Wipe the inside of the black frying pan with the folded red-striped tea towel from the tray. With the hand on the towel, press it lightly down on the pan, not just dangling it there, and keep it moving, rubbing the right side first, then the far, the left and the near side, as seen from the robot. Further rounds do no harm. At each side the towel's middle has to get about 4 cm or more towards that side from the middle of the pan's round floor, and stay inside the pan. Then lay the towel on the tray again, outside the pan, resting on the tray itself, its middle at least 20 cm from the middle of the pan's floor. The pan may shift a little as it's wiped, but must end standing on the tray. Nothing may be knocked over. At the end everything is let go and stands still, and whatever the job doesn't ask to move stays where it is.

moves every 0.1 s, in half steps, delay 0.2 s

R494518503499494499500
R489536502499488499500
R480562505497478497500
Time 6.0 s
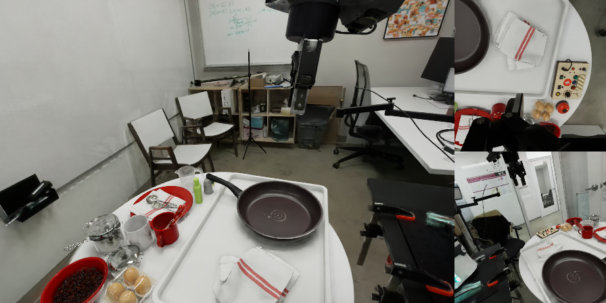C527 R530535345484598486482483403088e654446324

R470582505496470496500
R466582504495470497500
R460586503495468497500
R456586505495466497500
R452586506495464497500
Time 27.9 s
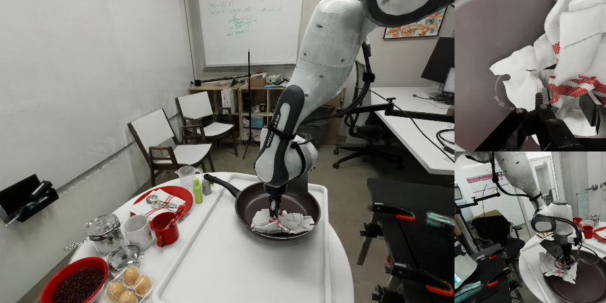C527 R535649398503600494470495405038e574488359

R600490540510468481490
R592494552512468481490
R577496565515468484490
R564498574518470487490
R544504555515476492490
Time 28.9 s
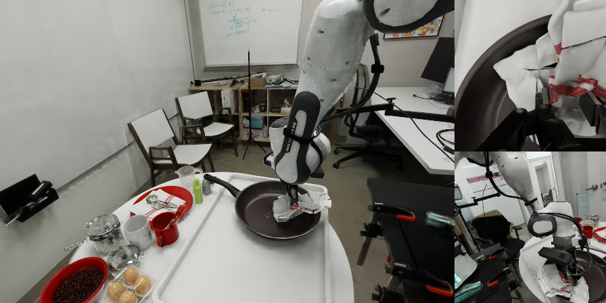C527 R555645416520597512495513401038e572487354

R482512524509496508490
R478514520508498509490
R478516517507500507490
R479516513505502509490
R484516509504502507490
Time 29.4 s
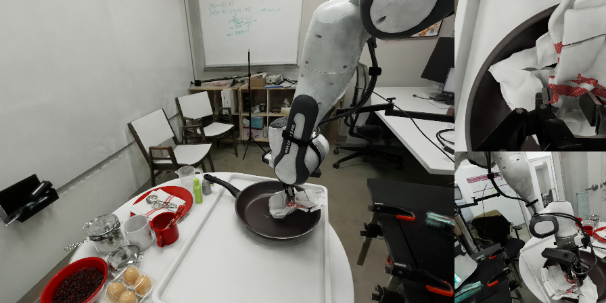C527 R552645420517597517496518402038e571489354

R483516508505502509490
R481518506504504510490
R480518505504504510490
R484518503502502509490
R489516502501502507490
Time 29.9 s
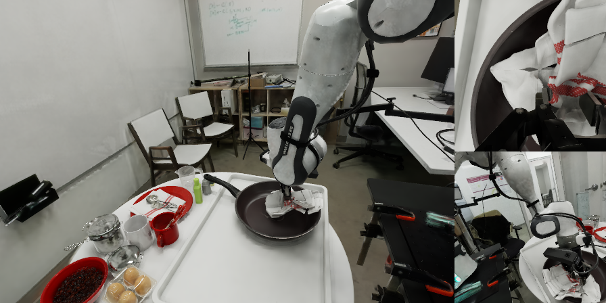C527 R549645422515597519494520402038e571490354

R493514501501502507490
R494514500503502506490
R496514498
R496514498
R499514499
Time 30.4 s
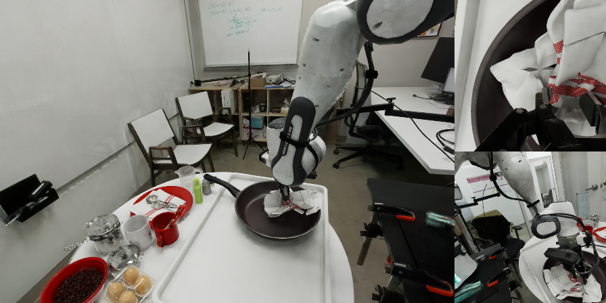C527 R548646423513597520493521402038e571490355

R501510499
R501506499
hold
hold
hold
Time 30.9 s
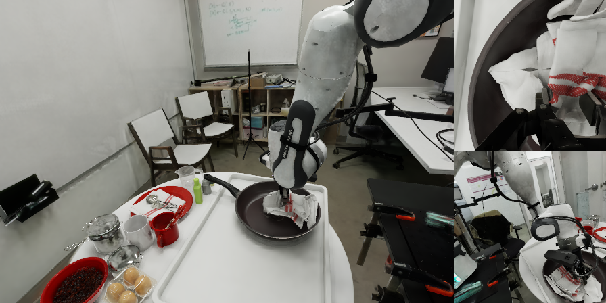C527 R548648422511597521492521403038e570492356

hold
hold
hold
hold
hold
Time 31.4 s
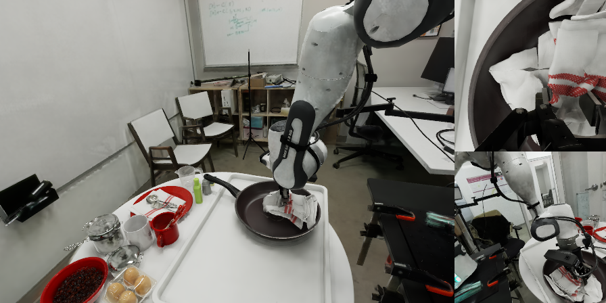C527 R548648423511597521492522403038e570492356

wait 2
R496500514503498500490
R491502532506498500490
R486504550513496502490
R481508568515494502490
R486508577520492501490
R491506583523492501490
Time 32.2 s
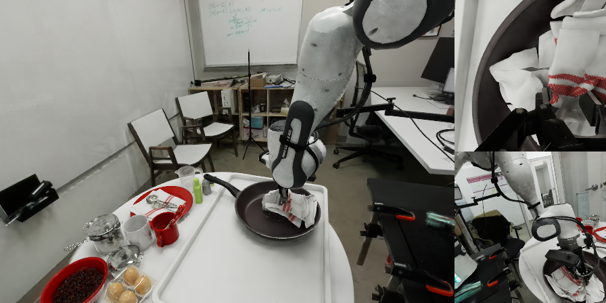C527 R547648424511597522492523403038e570492356

R499506576520492501490
R504506574518492500490
R510506569516494499490
R511506563513494499490
R514506560511494498490
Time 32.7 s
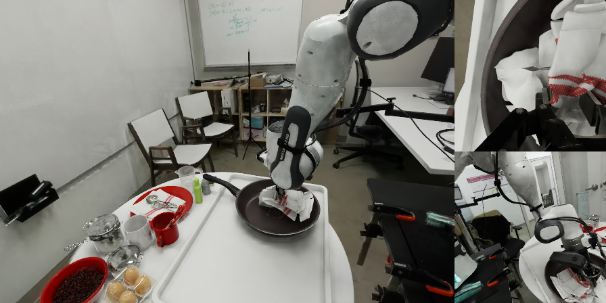C527 R545648431509596528493528404037e569495356

R517506558510494499490
R518506559509494498490
R518506553509494498490
R520506555509494498490
R522508555507492496490
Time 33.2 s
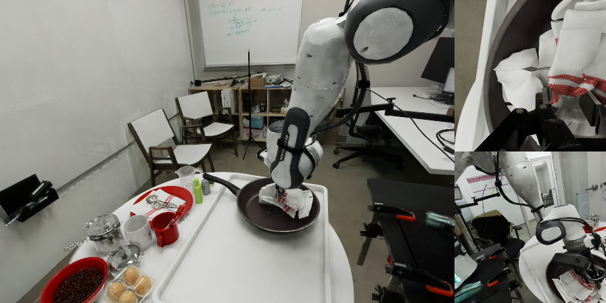C527 R545647434508595530493530405037e569497357

R521508554506492497490
R521508551506492497490
R520508546506492497490
R518508541506492497490
R515508535506490497490
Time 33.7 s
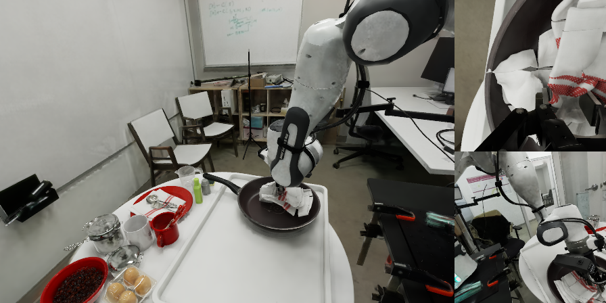C527 R546647437508595530492531405037e569497358

R514508533504490496490
R514508533504490496490
R514508533504490496490
R514508533504490496490
R514508533504490496490
R514508533504490496490
R514508533504490496490
R514508533504490496490
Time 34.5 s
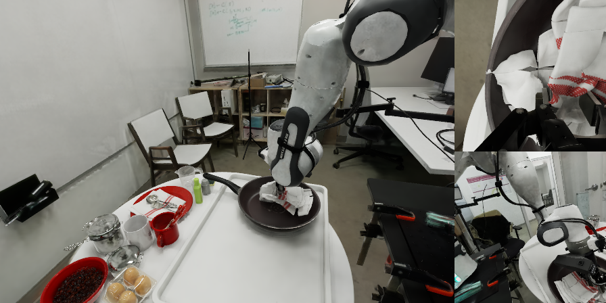C527 R546647438508595530491531405037e569497359

R514508533504490496490
R514508533504490496490
R514508533504490496490
R514508533504490496490
R515508532504490496490
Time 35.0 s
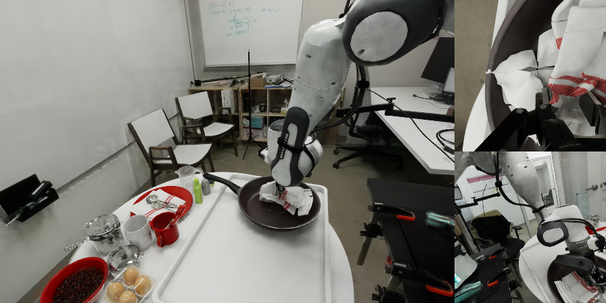C527 R546647438508595530491531405037e569497359

R515508532504490496490
R515508532504490496490
R515508532504490496490
R515508532504490496490
R515508532504490496490
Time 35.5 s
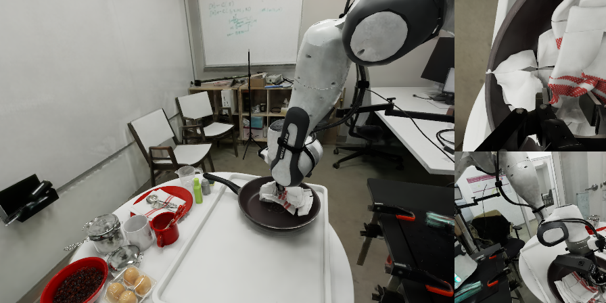C527 R546647438508595530492531405037e569497359

R515508532504492496490
R515508532504492496490
R515508532504492496490
R515508532504492496490
R515508532504492496490
R515508532504492496490
R515508532504492496490
R515508532504492496490
R515506532504492496490
R515506532504492496490
R515506532504492496490
R515506532504492496490
R515506532504492496490
R515506532504492496490
R515506532504492496490
R522506531505490493490
R531504529503488492490
R531504529503488492490
R537502526503490492490
R543502524502490490490
R548500521502490490490
R553500520502490490490
R559500517502490490490
R554498516503492492490
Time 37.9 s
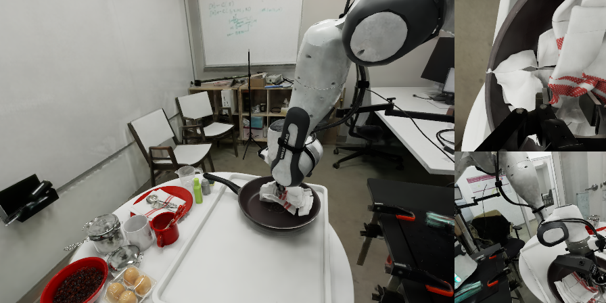C527 R546647438508595531493531405037e569497359

R552498516502492493490
R549500515502492493490
R549500515500492492490
R549498515500492492490
R547500514500492492490
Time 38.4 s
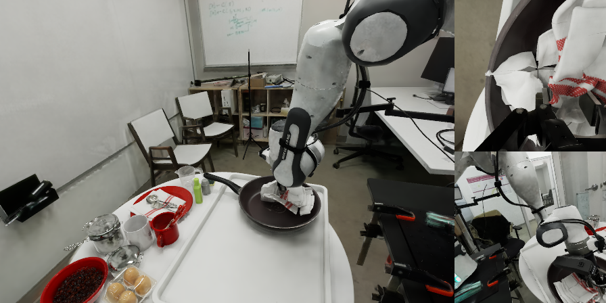C527 R547647438508595531494532405037e569497359

R547500514500492492490
R546500515500492492490
R546500515500492492490
R546500515500492492490
R546500515500492492490
R546500515500492492490
R546500515500492492490
R546500515500494492490
R500500500500500500490
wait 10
R482502500504500504490
R462502502507500510490
R446504503508504517490
